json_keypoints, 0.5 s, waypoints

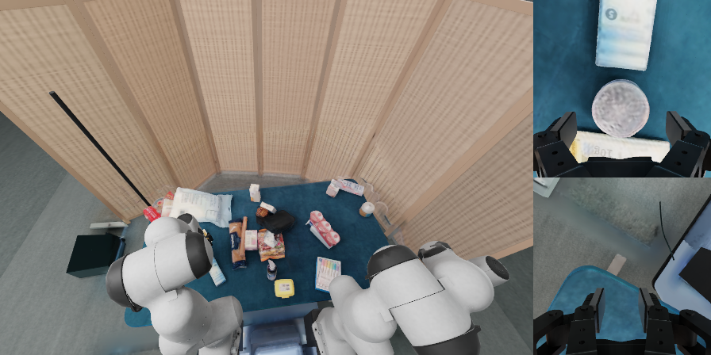R 92 -627 181, 0 7 -100, -58 81 6, 30. L 353 369 67, 0 0 -100, -63 77 0, 76. Camera -69 52 1166, 63 -3 -77, -4 -100 0
{"right": {"points": [92.0, -635.6, 300.9, 106.6, -647.4, 179.7, 77.5, -606.4, 182.7]}, "left": {"points": [353.5, 369.3, 187.3, 322.7, 406.5, 67.5, 383.3, 332.2, 67.2]}}

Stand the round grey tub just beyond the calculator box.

{"right": {"points": [92.0, -635.5, 300.9, 106.6, -647.4, 179.8, 77.5, -606.3, 182.7]}, "left": {"points": [354.6, 369.4, 139.4, 323.9, 406.8, 19.6, 384.6, 332.3, 19.3]}}
